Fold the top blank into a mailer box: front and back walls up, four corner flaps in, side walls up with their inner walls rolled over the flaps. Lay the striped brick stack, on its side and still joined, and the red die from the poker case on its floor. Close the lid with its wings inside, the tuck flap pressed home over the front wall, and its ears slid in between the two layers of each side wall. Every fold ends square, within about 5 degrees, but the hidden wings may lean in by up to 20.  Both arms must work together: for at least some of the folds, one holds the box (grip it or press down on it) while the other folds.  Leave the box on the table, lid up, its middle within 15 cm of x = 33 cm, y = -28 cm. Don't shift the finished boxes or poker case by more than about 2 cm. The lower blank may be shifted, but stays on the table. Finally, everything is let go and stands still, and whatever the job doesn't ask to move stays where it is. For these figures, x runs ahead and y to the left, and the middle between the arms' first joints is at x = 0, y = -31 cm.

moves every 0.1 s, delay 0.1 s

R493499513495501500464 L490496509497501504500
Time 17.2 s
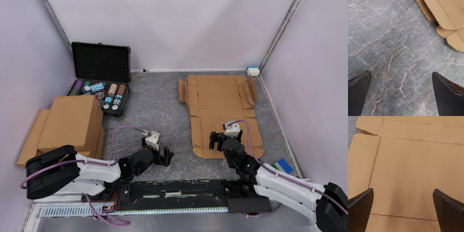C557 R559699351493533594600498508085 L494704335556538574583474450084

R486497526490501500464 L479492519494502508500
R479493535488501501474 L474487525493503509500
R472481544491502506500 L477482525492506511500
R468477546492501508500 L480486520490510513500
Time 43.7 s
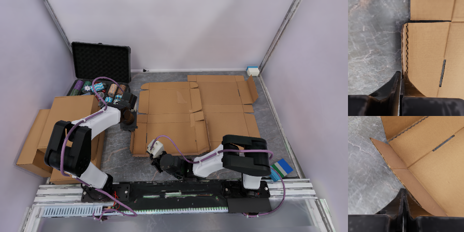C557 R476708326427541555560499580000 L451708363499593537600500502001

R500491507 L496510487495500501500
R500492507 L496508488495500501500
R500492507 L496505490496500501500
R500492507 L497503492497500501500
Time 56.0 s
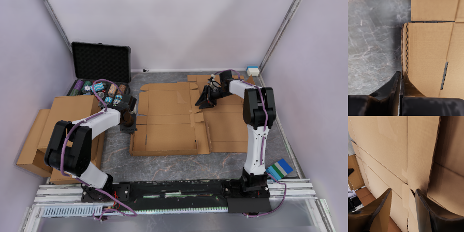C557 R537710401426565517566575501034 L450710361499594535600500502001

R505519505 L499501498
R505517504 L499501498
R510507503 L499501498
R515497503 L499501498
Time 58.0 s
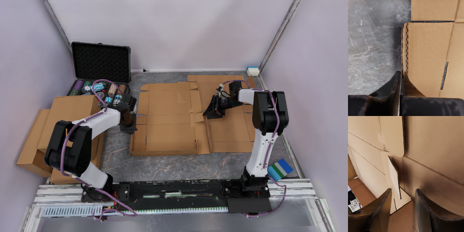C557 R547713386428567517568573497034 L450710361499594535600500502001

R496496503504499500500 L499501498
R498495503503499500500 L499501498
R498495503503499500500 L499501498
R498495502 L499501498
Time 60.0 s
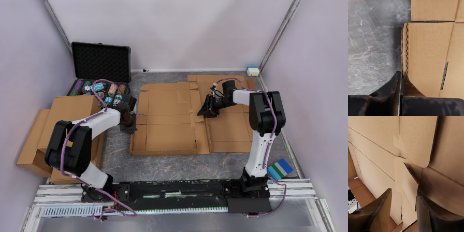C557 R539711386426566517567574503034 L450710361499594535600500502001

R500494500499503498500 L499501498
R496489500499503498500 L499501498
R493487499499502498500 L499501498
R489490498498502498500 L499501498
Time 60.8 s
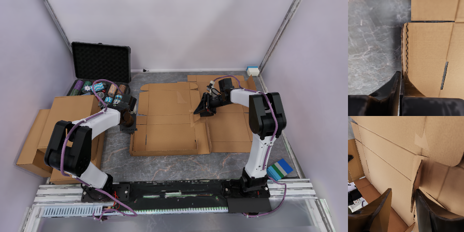C557 R533706385426565517567575503034 L450710361499594535600500502001

R503506503492500478500 L499501498
R504510501490499475500 L499501498
R507520495486499472500 L499501498
R510528490483499470500
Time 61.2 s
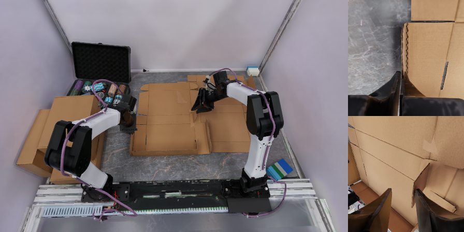C557 R530701388436575516576564504034 L450710361499594535600500502001

R512530488483499469500
R513528487484498469500
R514525487484498469500 L499501498
R515523488484498468500 L499501498
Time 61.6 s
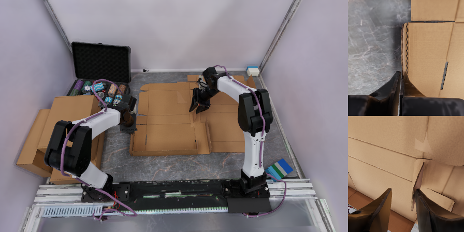C557 R529704388452587508588548501034 L450710361499594535600500502001

R516523487484498468500 L499501498
R517522486484498467500 L499501498
R518521484483499467500
R519519484483499467500 L499501498
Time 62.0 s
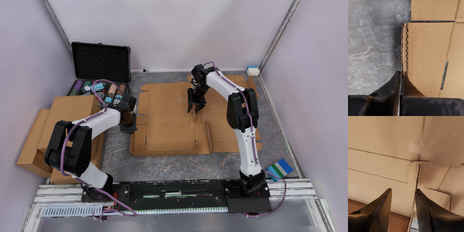C557 R527707389476597499597524504034 L450710361499594535600500502001

R521517483486501473500
R523515482488502479500
R524512482490503485500
R520510488492503489500
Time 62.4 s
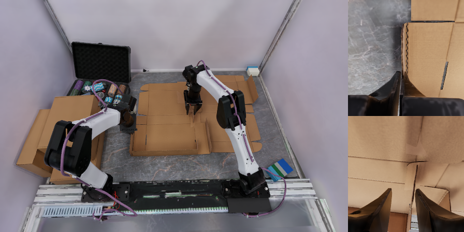C557 R528709387492599492600508505034 L450710361499594535600500502001

R517510492494502491500
R516510494495502491500 L499501498
R513510495496502492500
R508508497497501495500
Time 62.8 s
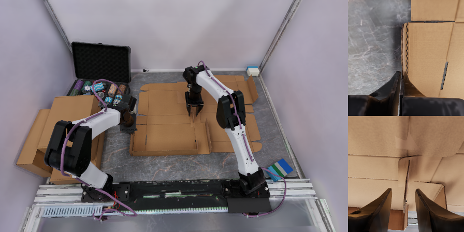C557 R530710385498599489600503504034 L450710361499594535600500502001

R504504498498501497500
hold
R499498501
hold
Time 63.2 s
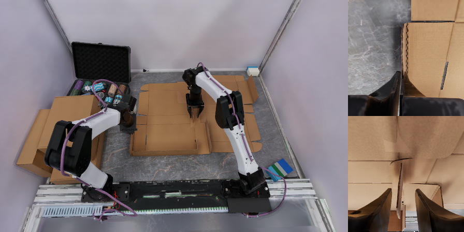C557 R532711384502599486600498503034 L450710361499594535600500502001

hold
L499501498
L499501498
R498508509
R496516517501500501500
R496516515
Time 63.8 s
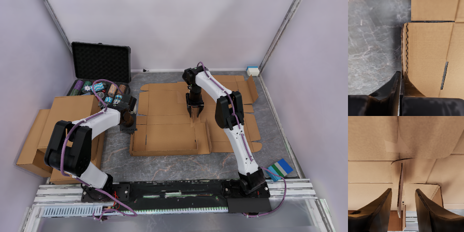C557 R531711386502599488600499503034 L450710361499594535600500502001

R500513505
R503504498
R503498499
R502498500500499500492 L499501498499500501526
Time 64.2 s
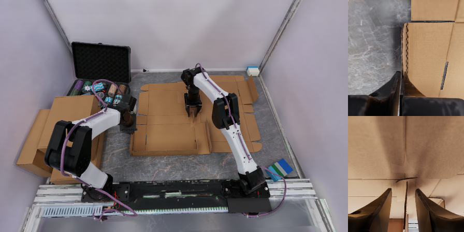C557 R530716389502599487600499503034 L450710361499594535600500502001

R502498500500499500492 L499501498499500501526
R502498500500499500485 L501500501501500500520
R502498501500500500485 L504495512506500498500
R502498501500500501486 L505493516508500498500
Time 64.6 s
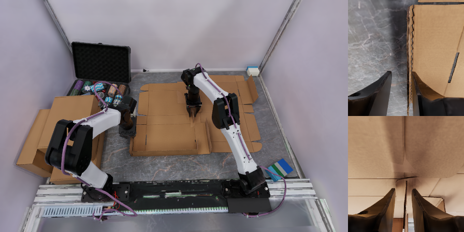C557 R530716388502599487600499503021 L448712356497596527600503501026

R501498501501500501489 L505493516508500498500
R501499501501499501492 L505493515508500498500
R500499500501499501494 L505494513506500498500
L504495509505500498500
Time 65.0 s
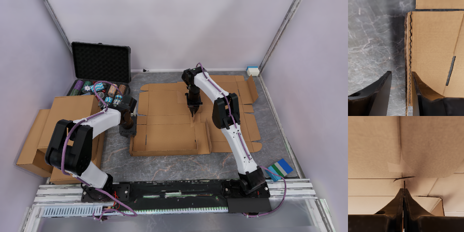C557 R531716388502599487600498503001 L449712358498595530600502501026

L502495506503500499500
L502496503
R499496500506499500500 L501482501
R499494500512500500500 L500469501
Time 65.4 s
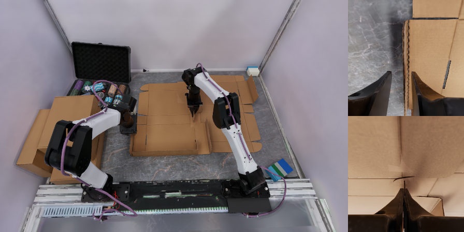C557 R531716388501599487600499503001 L449711360499594533600501501026

R499494500513500500500 L500467501
R496491507519500500500 L501465509500499495500
R492490514524501501500 L500470510499499491500
R491489513527501501500 L501477520497499487530
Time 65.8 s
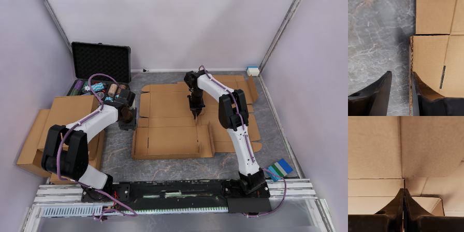C557 R534715384502600493600498503001 L450701363501593537600498502026

R490487514529501501500 L502479531498500485530
R489489517524501501500 L505487526498501488522
R489491518523502501500 L507494527497502488500
R490492518523502501500 L508497528496503488500
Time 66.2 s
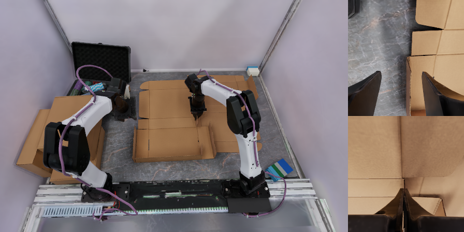C557 R534712382501599511600498505001 L449694372511591540599486504056

R491493515521503501500 L507494532497502488500
R491490515517503501500 L507496534498501486500
R491493516513503501500 L508499529499501484500
R492495516510503501500 L509508524499502482500
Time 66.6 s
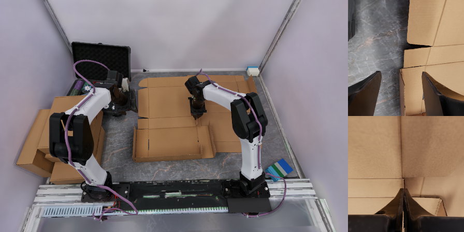C557 R534711382501597523600498505001 L450693382521589540597475504056

R493495514508503501500 L510515522500501481500
R492494514508503501500 L511523517501501484500
R493494512507503501500 L512528511502501487500
R494495510505502501500 L511532504500501491500
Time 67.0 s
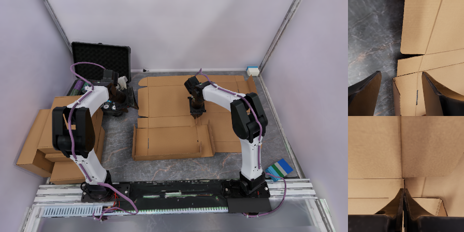C557 R533711384501596527600498504001 L451696387533585541593462503056

R496496507503502501500 L509531501499501493500
R497496504 L506522503499500494500
R498497502 L506519503499500495500
R498497501 L506519501498500496500
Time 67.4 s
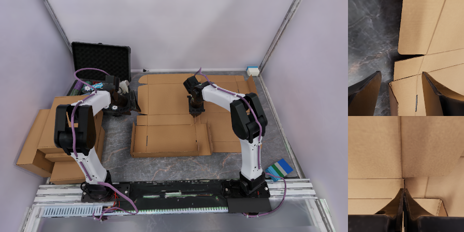C557 R532711386501595531600498502001 L453702388537583542591459502056

R498497501 L505521499497499497500
R499498500 L505521497496499497500
L506520496496499497500
R501502496 L507519497496500497500
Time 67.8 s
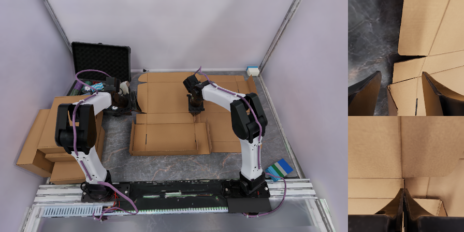C557 R531710387501595532600499502001 L453705389538582543590457502056

R501502496 L508519497496500497500
R501502496 L508518496496500498500
R501502496 L507515495496500498500
R501502496 L507513494496500498500
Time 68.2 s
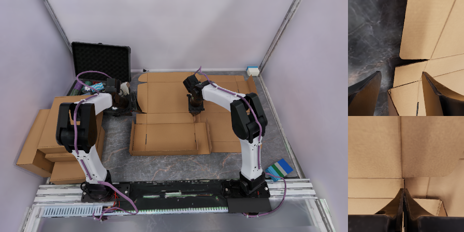C557 R531710387501595532600499502001 L454707390538582544590457502056

R501502496 L506512495496500498500
R501502497 L505512494496500498500
R501502497 L505512494495500498500
R500501498 L505511494496501498500
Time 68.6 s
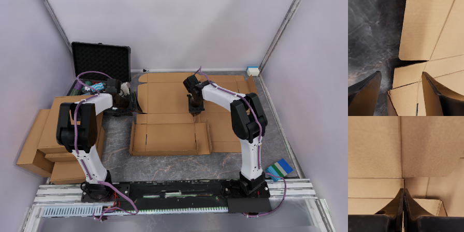C557 R532710387501595532600499502001 L454707390538581544590457502056

L504508496497501498500
L503503497
L502499500
hold
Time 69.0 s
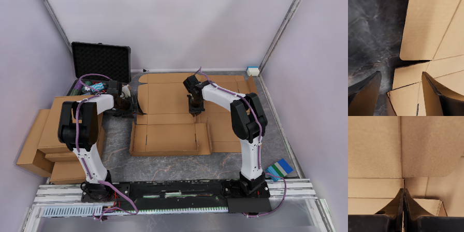C557 R532710386501595531600498502001 L455710388539582541590456504056

hold
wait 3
L508502502
L516505503500501501500
L518505503
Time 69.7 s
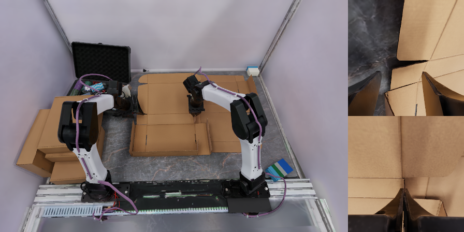C557 R532710386501595531600498502001 L456710388540582541589455503056

L515504503
L505500505
R499500502 L503496507
R499500502 L504492505
